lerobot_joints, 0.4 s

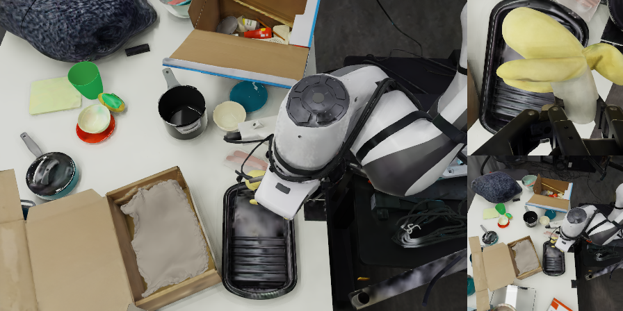R joints 17 -7 16 -148 2 142 -76, 370 232 139, 0 0 -100, -96 -29 0, 32. Camera 438 498 854, 6 -46 -89, -100 -7 -3
{"j1.pos": 16.9, "j2.pos": -7.5, "j3.pos": 15.5, "j4.pos": -148.1, "j5.pos": 2.3, "j6.pos": 141.6, "j7.pos": -76.0, "grip.pos": 36}

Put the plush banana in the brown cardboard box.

{"j1.pos": 15.7, "j2.pos": -3.0, "j3.pos": 15.8, "j4.pos": -142.1, "j5.pos": 1.1, "j6.pos": 140.0, "j7.pos": -73.0, "grip.pos": 0}
